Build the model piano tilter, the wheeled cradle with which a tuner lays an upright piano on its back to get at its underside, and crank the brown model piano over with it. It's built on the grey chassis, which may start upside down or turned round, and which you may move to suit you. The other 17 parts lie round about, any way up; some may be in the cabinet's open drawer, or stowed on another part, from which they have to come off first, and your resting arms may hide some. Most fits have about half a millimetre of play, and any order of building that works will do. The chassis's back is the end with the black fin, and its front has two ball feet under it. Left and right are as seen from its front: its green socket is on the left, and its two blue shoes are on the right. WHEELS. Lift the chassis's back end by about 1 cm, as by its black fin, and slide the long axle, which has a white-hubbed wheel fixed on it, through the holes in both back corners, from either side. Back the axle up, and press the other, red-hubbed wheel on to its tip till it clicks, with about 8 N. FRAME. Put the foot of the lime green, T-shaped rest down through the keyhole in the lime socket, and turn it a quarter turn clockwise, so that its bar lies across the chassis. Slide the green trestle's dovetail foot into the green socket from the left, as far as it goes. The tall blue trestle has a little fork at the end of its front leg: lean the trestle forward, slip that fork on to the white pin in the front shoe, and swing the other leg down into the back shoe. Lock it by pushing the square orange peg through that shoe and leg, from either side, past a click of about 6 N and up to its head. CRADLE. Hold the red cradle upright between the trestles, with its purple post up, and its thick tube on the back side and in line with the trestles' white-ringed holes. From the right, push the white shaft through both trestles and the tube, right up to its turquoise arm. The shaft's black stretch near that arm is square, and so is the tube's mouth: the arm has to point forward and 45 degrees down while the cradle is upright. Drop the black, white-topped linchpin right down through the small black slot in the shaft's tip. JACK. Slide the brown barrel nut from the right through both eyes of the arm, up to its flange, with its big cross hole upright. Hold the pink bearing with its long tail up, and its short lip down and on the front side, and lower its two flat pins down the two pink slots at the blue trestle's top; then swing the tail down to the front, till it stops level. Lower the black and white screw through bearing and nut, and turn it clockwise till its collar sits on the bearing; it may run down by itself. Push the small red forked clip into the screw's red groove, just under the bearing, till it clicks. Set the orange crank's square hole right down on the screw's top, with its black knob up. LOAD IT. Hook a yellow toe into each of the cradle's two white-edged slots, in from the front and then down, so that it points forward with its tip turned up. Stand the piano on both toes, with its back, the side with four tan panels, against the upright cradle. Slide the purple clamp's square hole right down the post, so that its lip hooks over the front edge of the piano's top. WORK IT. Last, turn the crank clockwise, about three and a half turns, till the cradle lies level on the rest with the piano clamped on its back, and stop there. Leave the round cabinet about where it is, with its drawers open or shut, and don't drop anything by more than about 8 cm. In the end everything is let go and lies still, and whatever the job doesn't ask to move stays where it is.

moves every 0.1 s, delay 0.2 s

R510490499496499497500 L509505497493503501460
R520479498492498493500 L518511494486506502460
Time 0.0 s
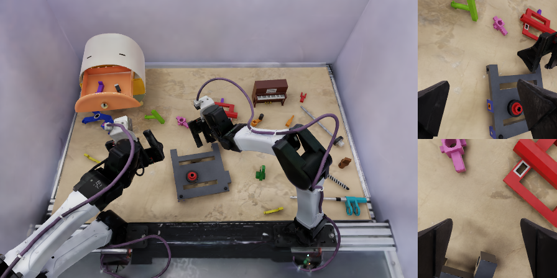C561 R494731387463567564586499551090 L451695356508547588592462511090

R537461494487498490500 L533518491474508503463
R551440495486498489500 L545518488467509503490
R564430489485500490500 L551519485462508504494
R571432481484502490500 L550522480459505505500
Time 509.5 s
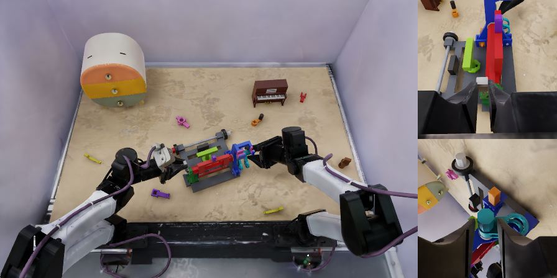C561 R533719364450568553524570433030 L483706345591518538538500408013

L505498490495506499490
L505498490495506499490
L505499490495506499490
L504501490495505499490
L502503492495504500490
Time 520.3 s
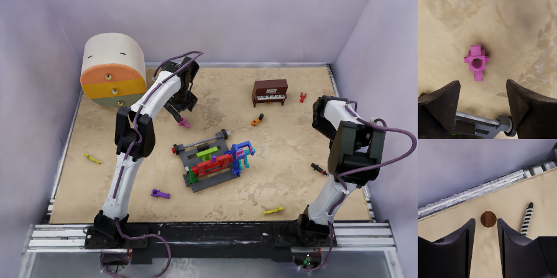C561 R626718361580552470464502407030 L474728408483596522565495576061

hold
hold
hold
hold
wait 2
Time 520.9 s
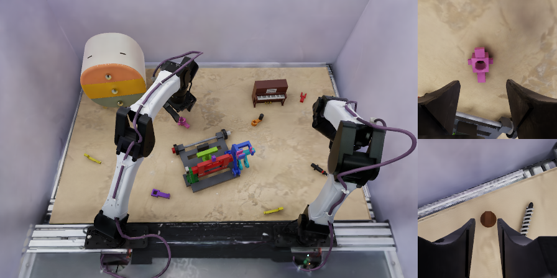C561 R626718361580551470464502407030 L473728408481596521565496576061

L502497501
L502496502
L502496502
L502496502
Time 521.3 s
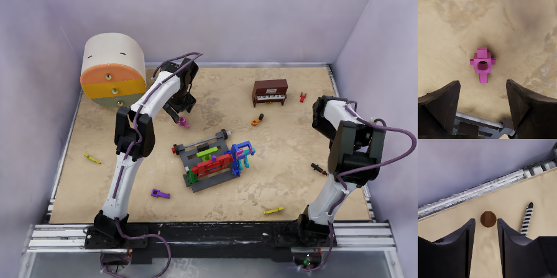C561 R626718361580551470464502407030 L472729407481596520565497576061

L502496502
L502496501
L502496501
L502496501
L501497501
R501508500 L501497501
R502514499 L501497501
R502514498 L501497500
R502519495 L501497500
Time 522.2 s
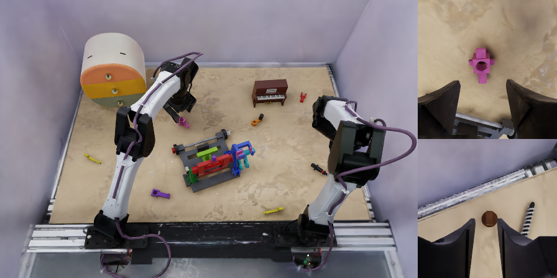C561 R626719362581552472464504407030 L473729407481596521565496576061

R502520493496500502500 L501497500
R502522492495500502500
R502521492495500502500
R501518492495500502500
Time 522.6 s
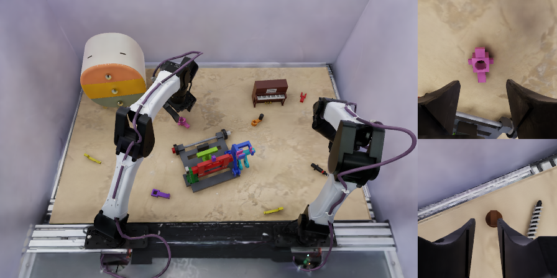C561 R627721362580552472464506407030 L473728408481596522565495576061

R501517492496500501500
R501517492496500501500
R501519492496500501500
R501516492496500501500
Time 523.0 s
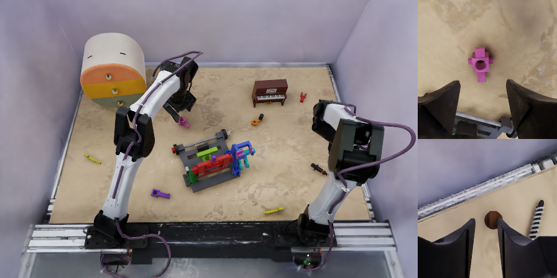C561 R627725362580553472463506407030 L473728408481596522565495576061

R500512492496500501500
R500509492496500501500
R500508492495500501500
R499508491495500501500
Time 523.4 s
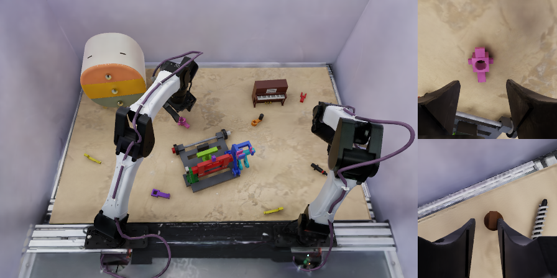C561 R628727362580553472463506407030 L473728408481596522565495576061

R499508491495500502500
R499506492495500501500
R500504494497500501500
R500502497
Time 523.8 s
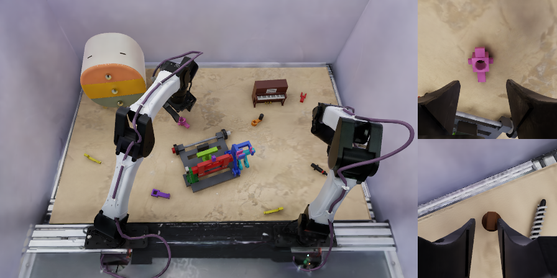C561 R627728361580553470463504407030 L473728408481596522565495576061

R500500498
hold
R500499500500500500471
R500499501500500500471
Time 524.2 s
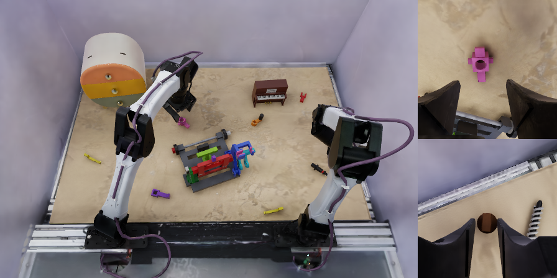C561 R627729360579552469463502407030 L473728408481596522565495576061

R500499501500500500481
R499499500500500500491
R500499500500500500491
R500499500500500500491
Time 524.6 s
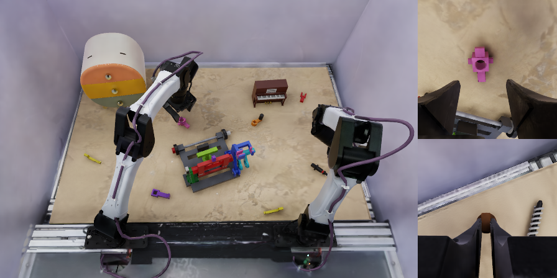C561 R627729360579552469463502407011 L473728408481596522565495576061

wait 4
R500493500
R500486500
R496472501500499502491
R492459504501498505491
R472453506500495518490
R454453505498493530490
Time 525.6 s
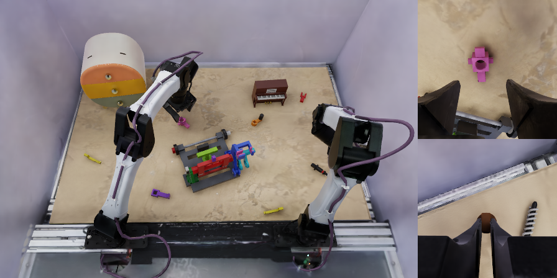C561 R627727359579553467463498407011 L473728408481596522565495576061

R438463502495491540490
R428475500492488546490
R422486496491487549490
R420491496493486551490
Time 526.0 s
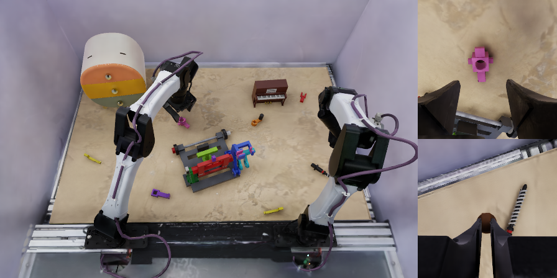C561 R617715363565570471468491406011 L473728408481596522565495576061

R419494498496485551490
R418496501499485551490
R418502503503484551490
R418506506506484551490
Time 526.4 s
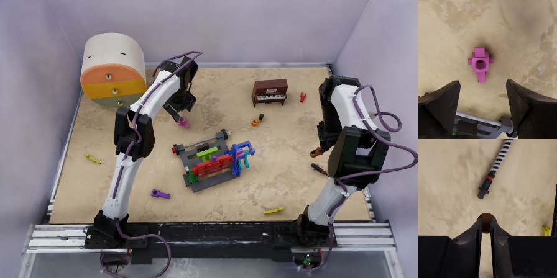C561 R597713362531591471487474404011 L473728408481596522565495576061

R419516507509483551490
R419524509511483550490
R428526512513484544490
R438524515514486539490
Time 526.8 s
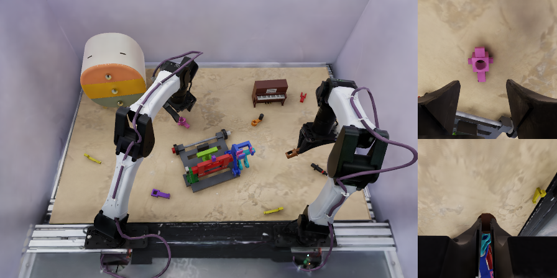C561 R575715361491596473511474404011 L473728408481596522565495576061

R447523516514489532490
R453522513513491527490
R458519509511494520490
R462516507509496514490
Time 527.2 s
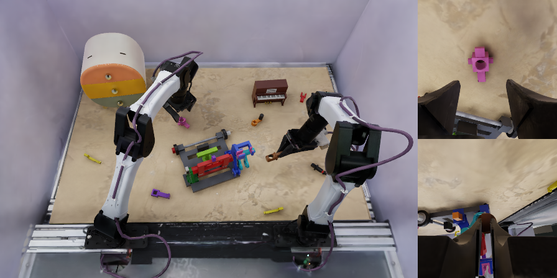C561 R560723362462590476529487405011 L473728408481596522565495576061

R469513506507498510490
R475510505505499507490
R482506505503501506490
R487504505502502505490
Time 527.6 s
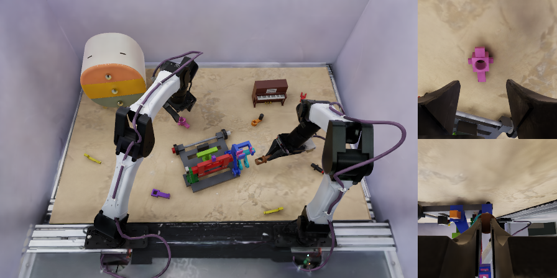C561 R551727361454586479535496407011 L473728408481596522565495576061

R489502504501502505490
R489501503501502504490
R489501502500501504490
R490500501500501504490
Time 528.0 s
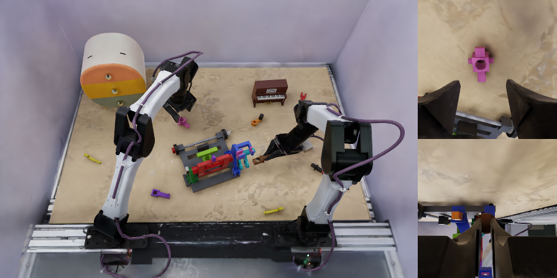C561 R550728362453586481535499407011 L473728408481596522565495576061

R491500501500501504490
R494500501
R497500501
hold
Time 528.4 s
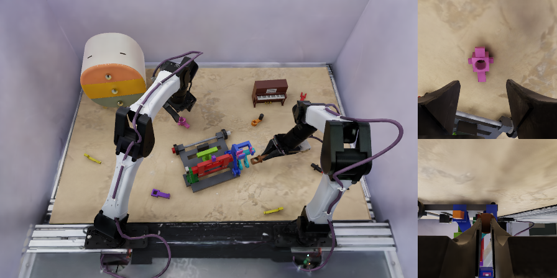C561 R548729362451585482535500406011 L473728408481596522565495576061

hold
hold
hold
R498500498
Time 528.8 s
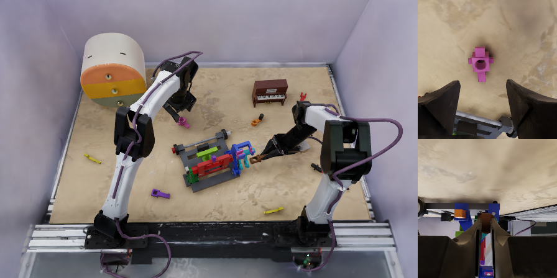C561 R547729363450584482534501406011 L473728408481596522565495576061

R495500497
R494500496
R494499497
R495498498
R497497500
R498496501
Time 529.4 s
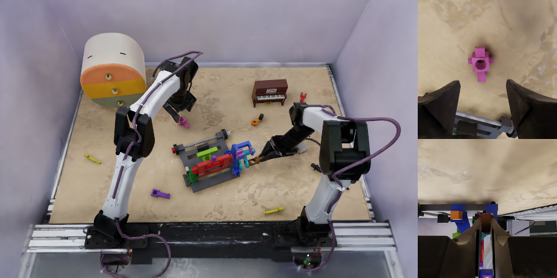C561 R546730361450584480535499406011 L473728408481596522565495576061

R499495502
R500495503
R500495502
R500495502
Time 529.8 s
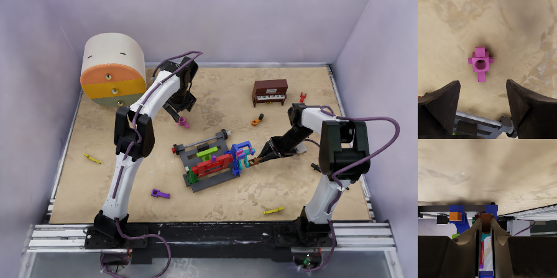C561 R545730361450584480534498406011 L473728408481596522565495576061

R500495502
R500495501
R500495501
R500496501
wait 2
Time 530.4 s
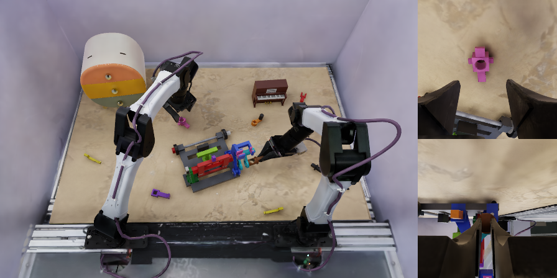C561 R545729361450585482534500406011 L473728408481596522565495576061

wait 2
R499501499
R498501498
R496501498500499500490
R495501498
R496500498
R496500499501500499490
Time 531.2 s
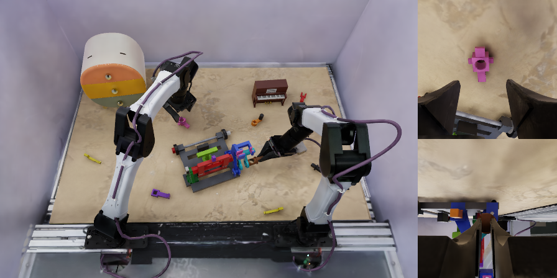C561 R544729361450585482535500406011 L473728408481596522565495576061

R498500499
hold
hold
hold
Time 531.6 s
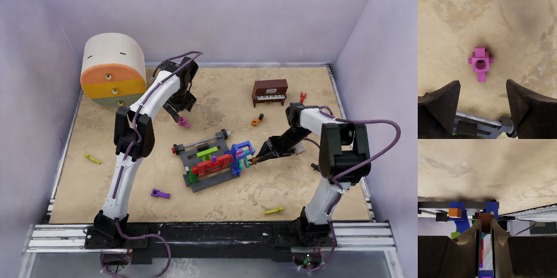C561 R543729360450585482535500406011 L473728408481596522565495576061

R498500499
R495500498
R494500498
R493500498
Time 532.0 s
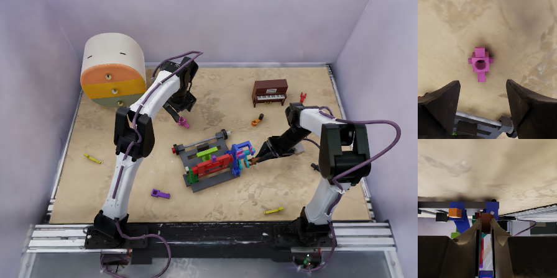C561 R542729360450585482535500406011 L473728408481596522565495576061

R493501498
R493501498
R493500498
R492500497
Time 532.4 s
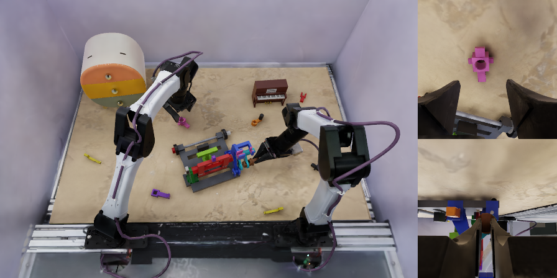C561 R540729359451585482535500406011 L473728408481596522565495576061

R493500498
R493500498
R492500498
R493501498
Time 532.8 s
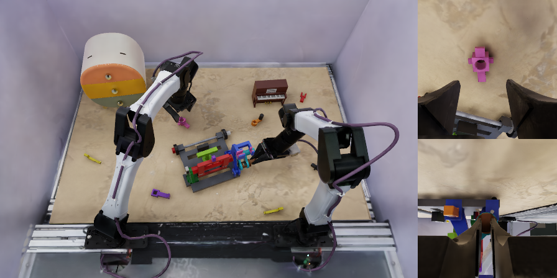C561 R538729358451585482535500406011 L473728408481596522565495576061

R495500498
R497501499
R497501499
R497501499
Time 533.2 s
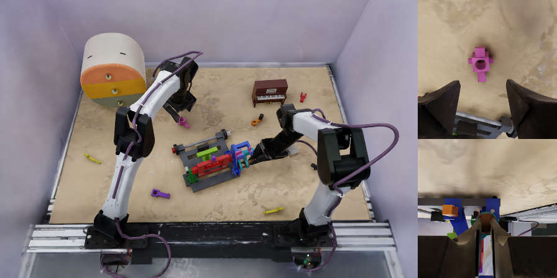C561 R537728358451585482534500406011 L473728408481596522565495576061

R497501499
R497501499
R497501499
R500500500
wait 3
R501500500500500500514
R502500500500500500507
R502500500500500500506
R502500503
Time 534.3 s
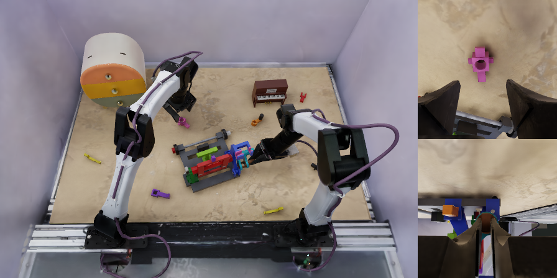C561 R536728358451586482534500406015 L473728408481596522565495576061

R502500503
R502500503
R502500503
R502500503
R502500503
R502500503
R501500502
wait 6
L499508501
L498515501
L498515501
L497519501
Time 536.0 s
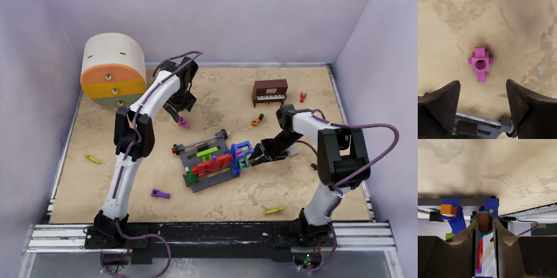C561 R536728357451585482535500406017 L473728408482596522565495576061

L497516503
L497517503
L496516502500500500500
L496514503
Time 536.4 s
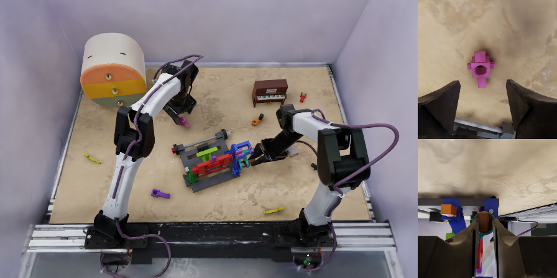C561 R536728357451585482535500406017 L473733407481596521565496576061

L495513503
L495515502
L494517501
L494515502
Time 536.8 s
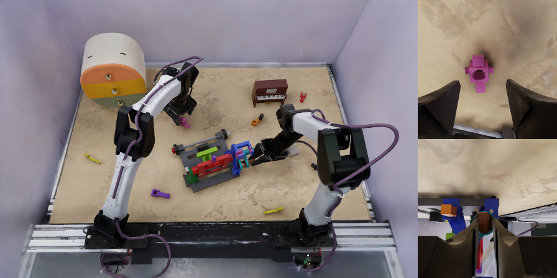C561 R536728357451585482535500406017 L473735408482596522565495576061

L494512502
L493511501
L493511500
L493511499
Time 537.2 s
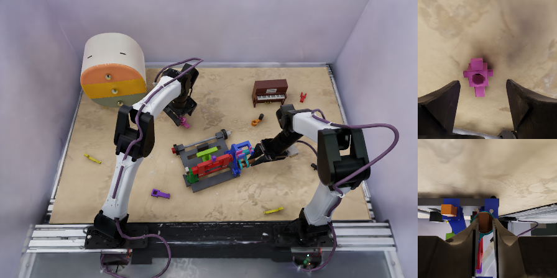C561 R536728357451585482535500406017 L473736408482596523565495575061

L494510499
L495508499
L497505500
L499503500
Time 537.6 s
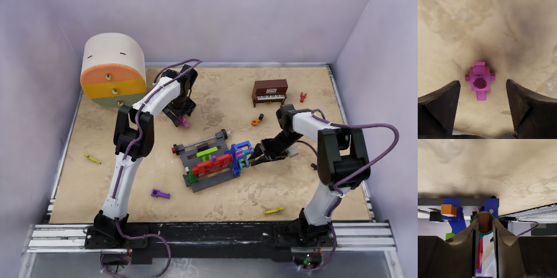C561 R536728357451585482535500406017 L472738408481596522565496576061

L500502499
L500502499
hold
hold
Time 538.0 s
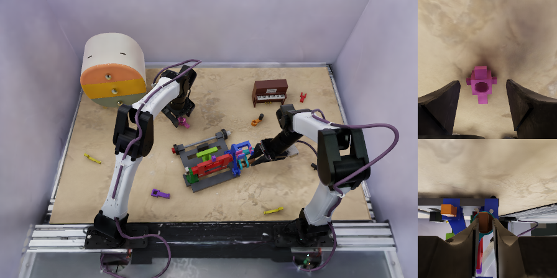C561 R536728357451585482535500406017 L471739408481596522565496576061

L501500500499499499460
L501499500499499499460
L501499500500499499460
L501498500500499499461
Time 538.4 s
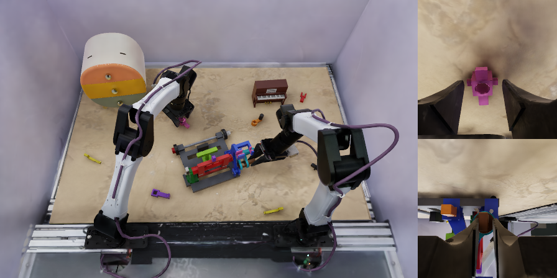C561 R536728357451585482535500406017 L471740408481596521565496576039

L501498500500499500461
L500498500500499500461
L501498500
hold
